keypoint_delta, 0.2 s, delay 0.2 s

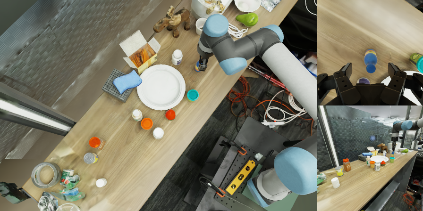R 185 1037 424, 0 100 1, -14 1 -99, 69. Camera 1146, 0 98 21, 100 0 0

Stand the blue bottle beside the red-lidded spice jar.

R500548499501500504500500495
